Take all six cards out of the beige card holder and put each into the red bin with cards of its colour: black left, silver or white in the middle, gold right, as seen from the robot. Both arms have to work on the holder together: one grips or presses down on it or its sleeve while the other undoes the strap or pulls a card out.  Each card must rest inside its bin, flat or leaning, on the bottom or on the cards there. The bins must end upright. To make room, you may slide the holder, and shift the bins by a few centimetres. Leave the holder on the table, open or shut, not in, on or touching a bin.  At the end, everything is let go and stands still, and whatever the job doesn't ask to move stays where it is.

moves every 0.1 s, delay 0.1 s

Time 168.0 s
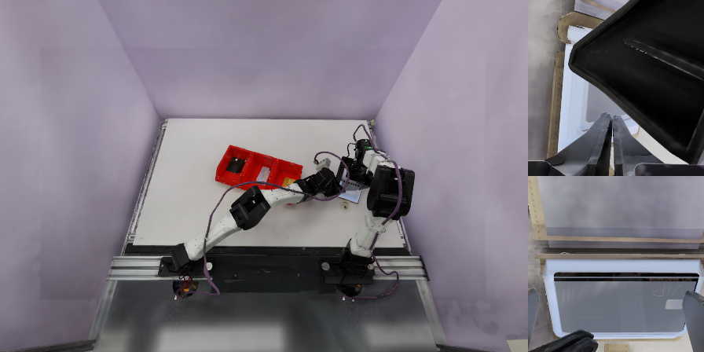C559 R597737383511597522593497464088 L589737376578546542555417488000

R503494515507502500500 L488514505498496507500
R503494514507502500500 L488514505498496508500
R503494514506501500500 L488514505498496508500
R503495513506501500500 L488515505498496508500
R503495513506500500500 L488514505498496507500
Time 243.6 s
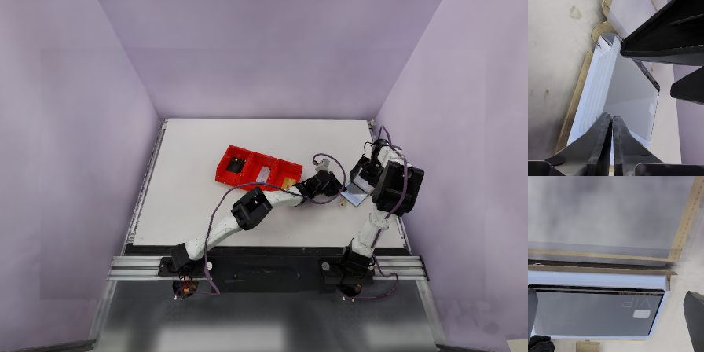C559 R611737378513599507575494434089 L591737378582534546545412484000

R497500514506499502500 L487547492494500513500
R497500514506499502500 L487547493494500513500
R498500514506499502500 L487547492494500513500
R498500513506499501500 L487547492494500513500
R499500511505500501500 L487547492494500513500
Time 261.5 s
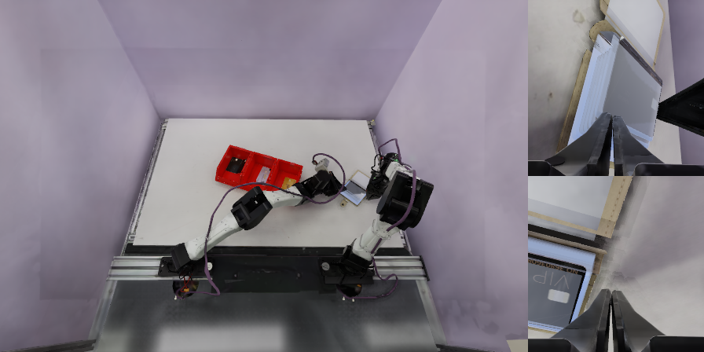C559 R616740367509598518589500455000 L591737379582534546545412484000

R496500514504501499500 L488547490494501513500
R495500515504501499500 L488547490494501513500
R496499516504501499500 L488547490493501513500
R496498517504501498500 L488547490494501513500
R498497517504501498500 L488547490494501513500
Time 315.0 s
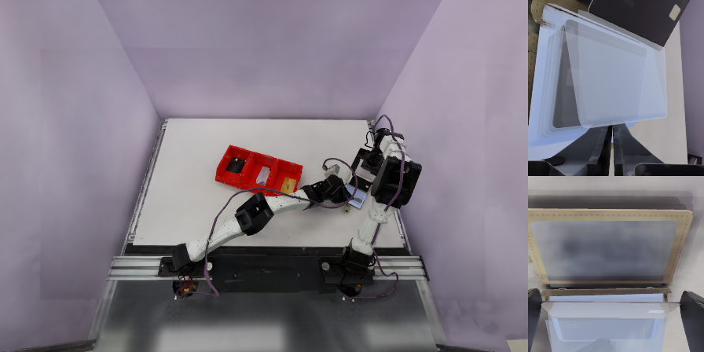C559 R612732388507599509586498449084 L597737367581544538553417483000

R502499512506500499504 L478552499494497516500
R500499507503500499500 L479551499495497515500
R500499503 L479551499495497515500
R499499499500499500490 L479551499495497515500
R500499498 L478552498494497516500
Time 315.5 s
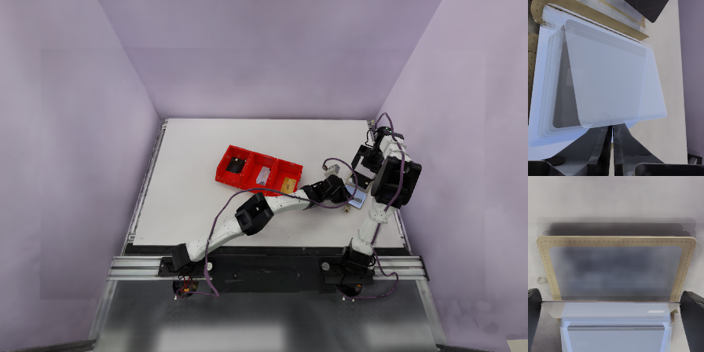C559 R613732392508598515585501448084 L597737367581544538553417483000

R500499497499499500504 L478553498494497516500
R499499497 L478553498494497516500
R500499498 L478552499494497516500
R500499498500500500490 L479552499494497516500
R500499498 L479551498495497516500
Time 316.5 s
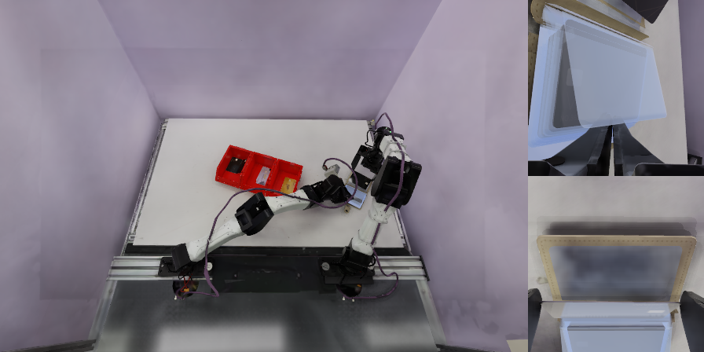C559 R613732392508599515585501448084 L597737367581544538553417483000

R500498499 L478553498494497516500
R500498500500500500504 L478552499494497516500
R500498500 L478552499494497516500
R500497500 L479551499495497515500
R500497500500500500490 L479551499495497515500
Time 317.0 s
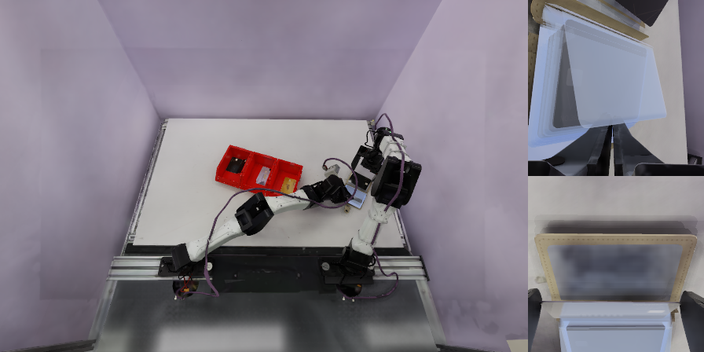C559 R613733392508599515585501448084 L597737367581544538553417483000

R500487501504499498490 L481532499495499514500
R499476502508499495504 L483513498495500513500
R498468502511498493500 L486494499496502512500
R500466505513498492500 L489475499497504510500
R500471508513498491490 L491460500498505507500
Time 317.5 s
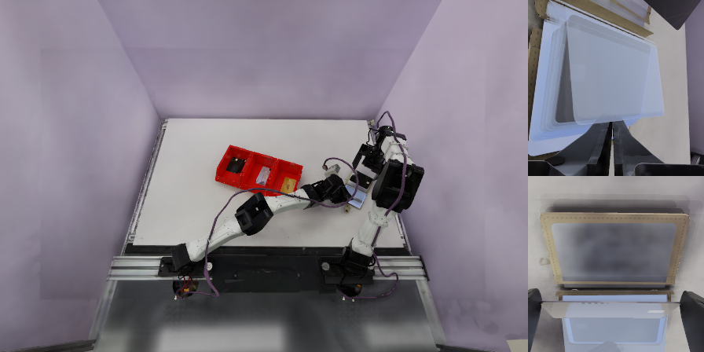C559 R612726390510597521585502448084 L596738367579549537557419484000

R499479508511499491490 L498440503500505501500
R497485507510499491504 L501444503501504497500
R497485507510499491500 L501460501501503497500
R498483508512500491500 L485468500
R499480510513500491490 L475454504
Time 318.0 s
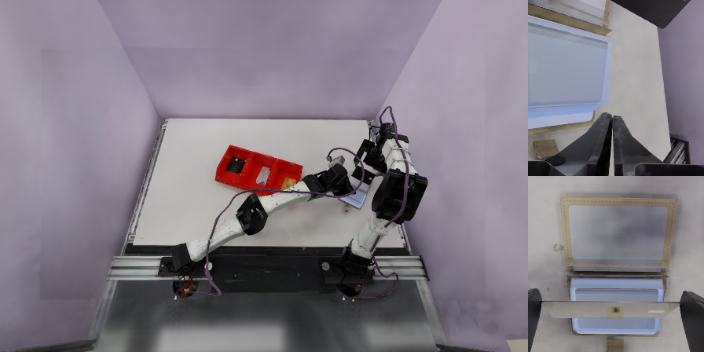C559 R611716390517593533586502450084 L595727368579552534559422482000

R498479511513500491490 L465430509
R497480511513501491504 L465390517504500490500
R482484513512497492500 L455372522507500485500
R468489513511493494500 L445377522507500485500
R446494517510487496490 L433401514506501487500
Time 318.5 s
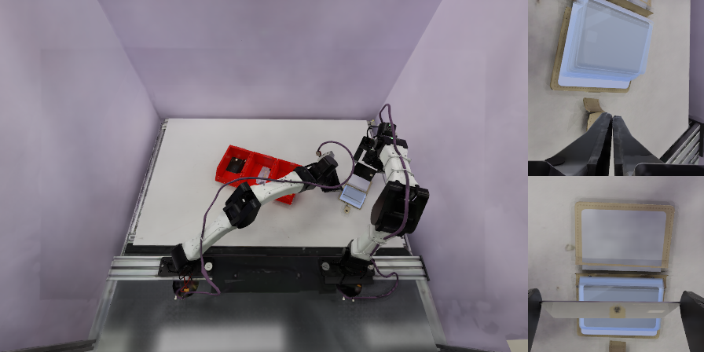C559 R607709389524586545588501453084 L579720370573561531567427487000

R430498519509483498490 L431417509506502488500
R420501519509481499504 L432437492506502490500
R416502519509480500500 L434446477507501491500
R416502519509480500500 L437454459508500491500
R416500520509481500490 L440456450509500491500
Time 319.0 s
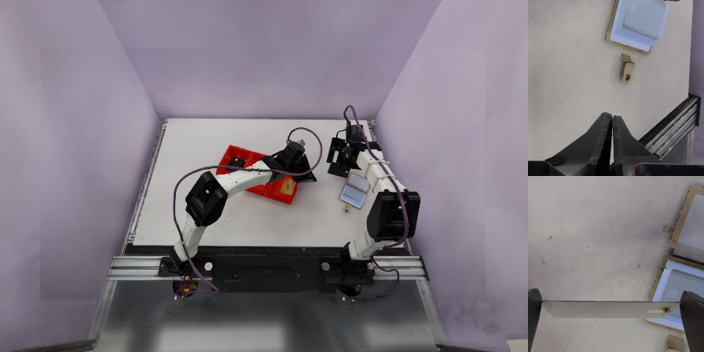C559 R578708392510583555598502479084 L548707370571562532568427491000

R415501521509481501490 L441459447510499490500
R414503521508481501504 L442464448510498491500
R413505523508481501500 L441470448510497492500
R411504526508480501500 L440475449509496493500
R409502526509480502490 L438480450509495494500
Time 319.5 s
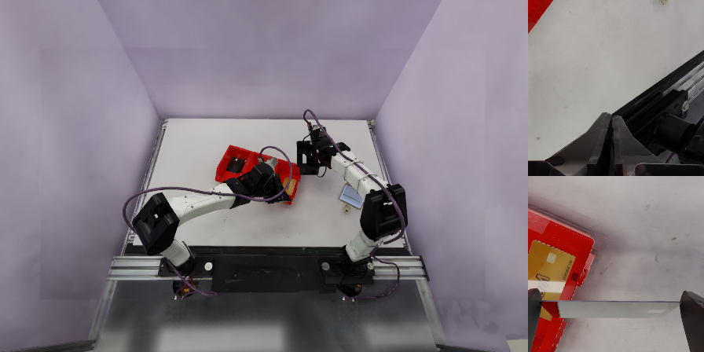C559 R545709393491580560599504510084 L521704347571561534568428488000

R407500526509479502504 L437484450508494495500
R406501525509478502500 L457487467505495496500
R404502523509477502500 L476490484502495497500
R403504521508476502490 L493494499500495498500
R402505519508475502490 L498499502499496498500
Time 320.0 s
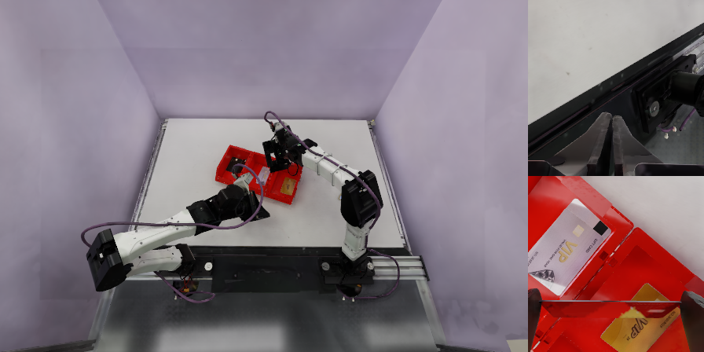C559 R511709398473575560593504537084 L503700332572556540566427483000

R401505517508475502504 L498496501500497497500
R402506514507475502500 L499493500500497496500
R403509511506474501500 L500492500501498496500
R405512508505474500490 L501490501501498496500
R435516503502481498490 L501492501501499497500
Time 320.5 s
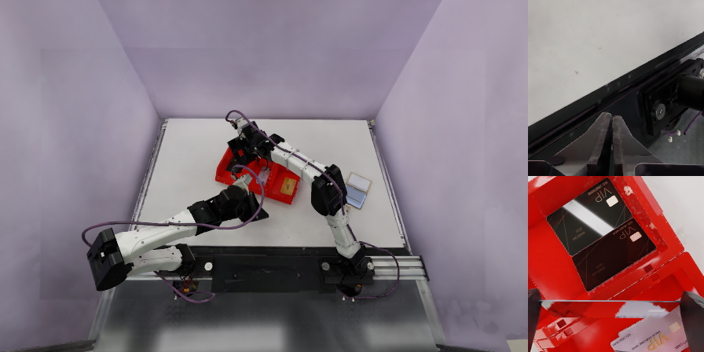C559 R474706404452567556578502563084 L502702332571557541567427486000

R465520497500488497504 L502496501
R492523493497494495500 L502498501
R498515497498497496500 L502498500
R496512500499498498490
R495510502
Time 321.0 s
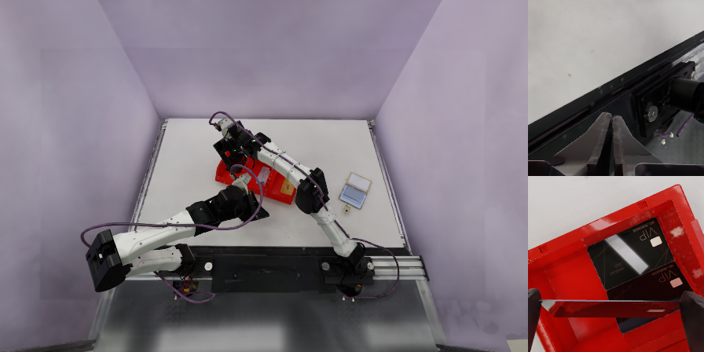C559 R463708404447568551569500572084 L503700332572555542566426487000

R494510503500499500504
R495511502
R496508501
R497501501501499501490
R497495501
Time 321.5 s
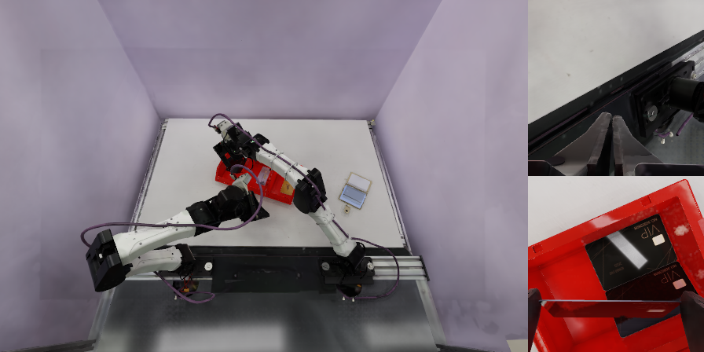C559 R463713404448570549569500573084 L503700332572555542565426486000

R497493501502500502504
R498493501
R498494501
R499495500501500501490
R500496499
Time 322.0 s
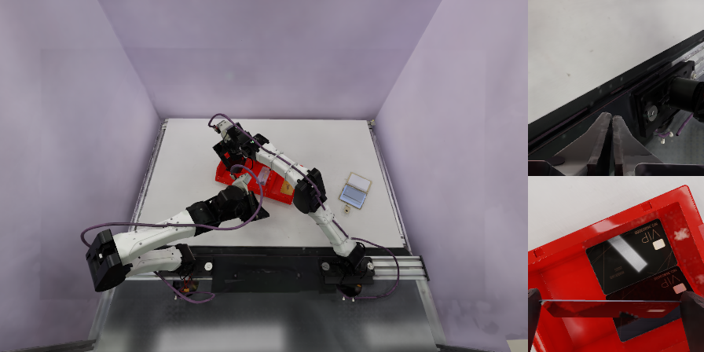C559 R462712405447569550568500573084 L503700332572555542565426486000

R500496499500500500504
R500497499
R501497498
R501497498500500500490
R501497498
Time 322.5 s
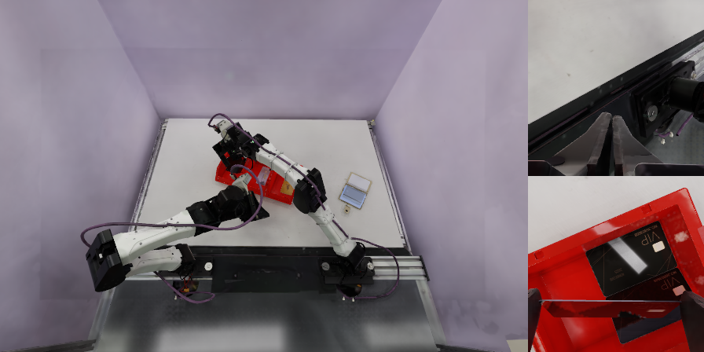C559 R462712405447568550568500573084 L503700332572555542565426486000

R501498498500500500504
R501497498
R501498499
R500497499500500500490
R500496499
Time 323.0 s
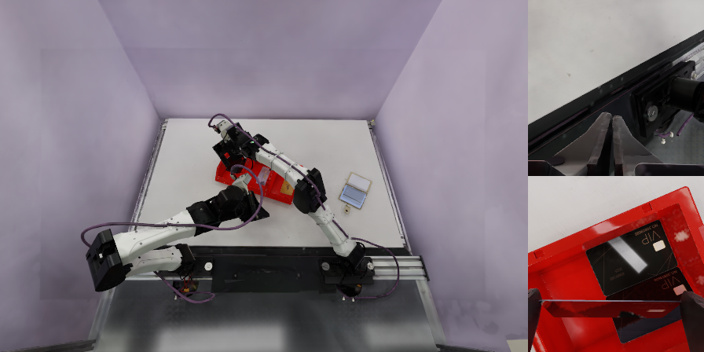C559 R462712405447569550568500573084 L503700332572556542566426486000

R500496499500500500504
R500505504499498499500
R499513510498496498500
R499527511497491496490
R500551510494488493490
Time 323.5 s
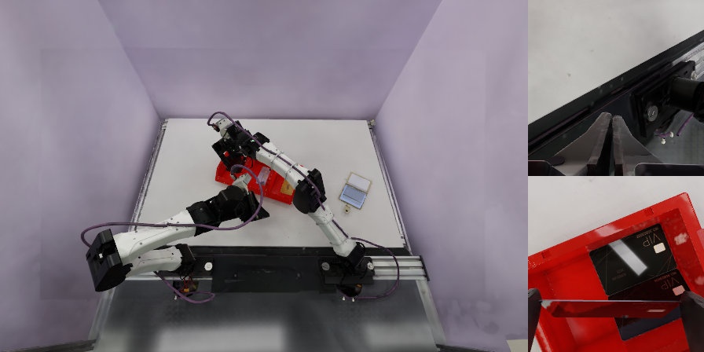C559 R460707405444566550567500574084 L503700332572556542566426486000

R506576503490489488504
R511581501489492487500
R512569500491495490500
R509551501494497494490
R506535503497498497490
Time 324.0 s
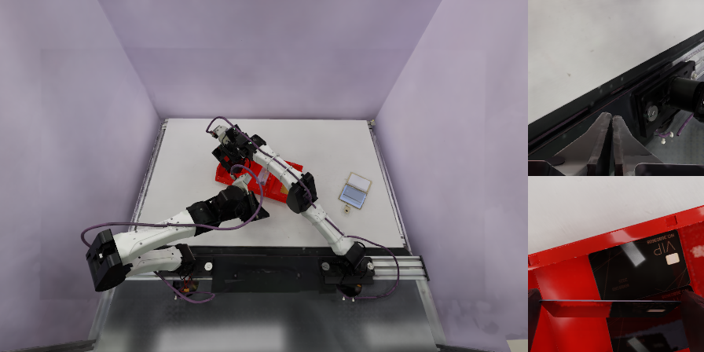C559 R460724405445574539558500581084 L503700332572556542566426486000

R502511509501499501504
R505506507500501500514
R506505507500501500505
R506505507
R506505507
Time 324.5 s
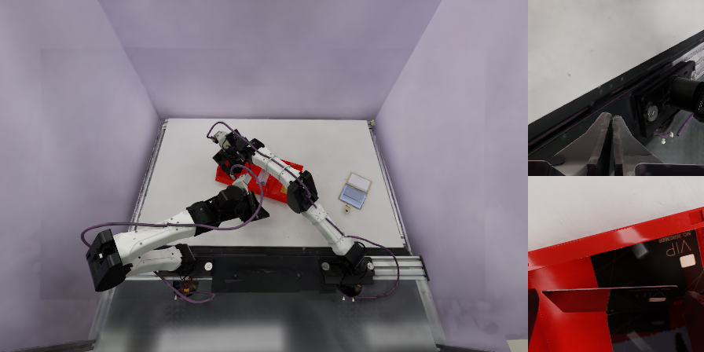C559 R460729404445575537557500582088 L503700332572556542566426486000

R504501508
R501497507
R499496504
R498497500
R498476500502502502500
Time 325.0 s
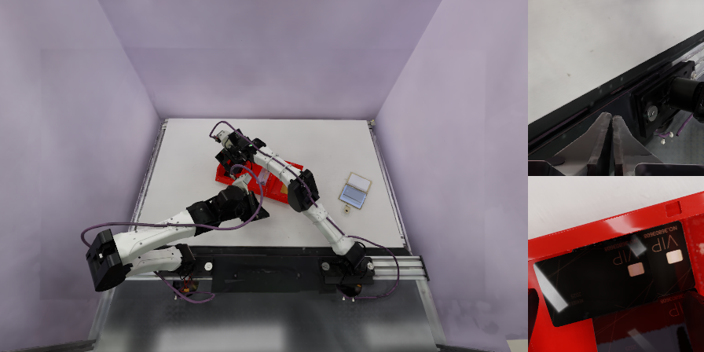C559 R462730407446575538558500581088 L503700332572555542565426486000

R499455500503506504500
R510436503504513505500
R521428506504520506500
R553440512499526502488
R579454521494529499488
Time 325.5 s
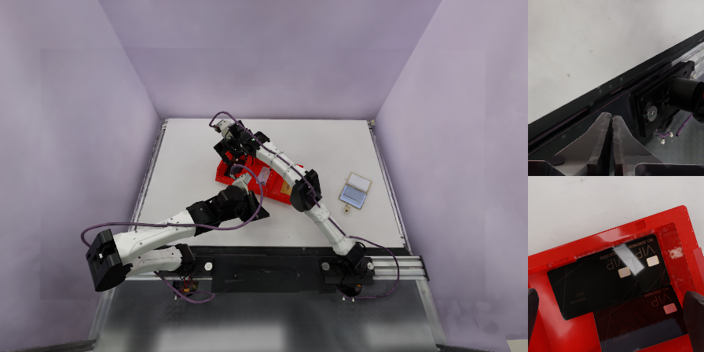C559 R463711408444568547564500577086 L503700332572555542565426486000

R600475524490532496482
R613492526488534494490
R615508511485533493484
R607507499486531494490
R601504487488529496484
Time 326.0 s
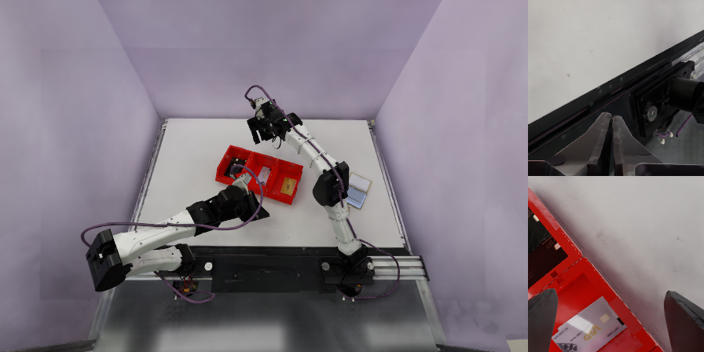C559 R500697418464572560587503549062 L503700332572555542565426486000

R597501482490529497490
R597505475490529497484
R596508472491530498490
R594516465490531498484
R590521459490531498490
